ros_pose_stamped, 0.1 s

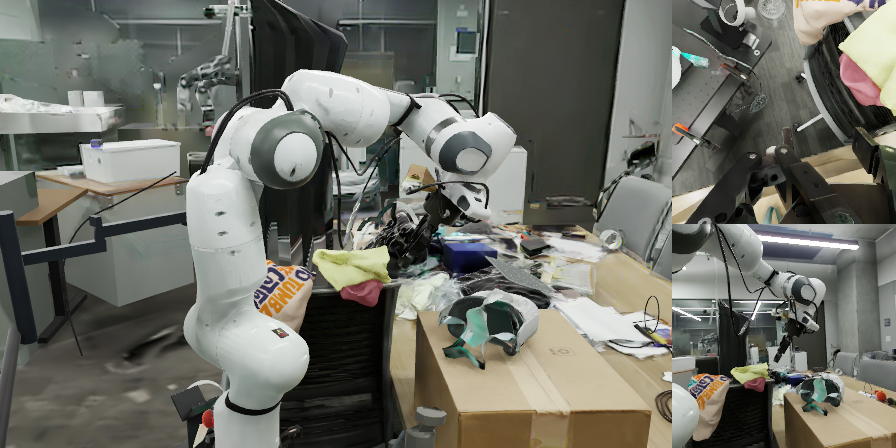R 440 31 461, -26 45 -86, 81 58 6, 49. Camera -526 -789 878, 66 71 -26, 73 -68 0
pose: {position: {x: 0.4397, y: 0.0312, z: 0.4613}, orientation: {x: -0.435, y: -0.859, z: -0.148, w: 0.224}}
gripper: {position: 0.0490}

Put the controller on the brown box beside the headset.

pose: {position: {x: 0.3612, y: 0.0760, z: 0.4416}, orientation: {x: -0.357, y: -0.913, z: -0.118, w: 0.157}}
gripper: {position: 0.0491}
